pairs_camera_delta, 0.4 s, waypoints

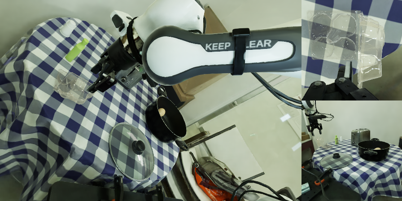R -170 -57 547, -75 44 50, 6 78 -62, 73. Camera 508, 73 -51 -45

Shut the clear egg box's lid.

position x=-39 y=+16 z=+30 rotation rx=+1.9 ry=+2.5 rz=+2.7 grip=-1
